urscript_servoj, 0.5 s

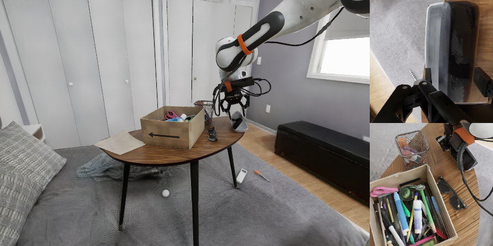R joints -1 26 2 -94 -12 110 46, 630 -38 53, -14 -17 -97, 62 75 -22, 61. Camera 32 611 298, 82 -49 -30, -52 -85 -3
servoj([-0.0216, 0.4483, 0.0319, -1.6454, -0.2082, 1.9133, 0.7999])
rq_move(80)

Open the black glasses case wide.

servoj([-0.2065, 0.2223, 0.0969, -2.0110, 0.1925, 2.3065, 0.4529])
rq_move(112)
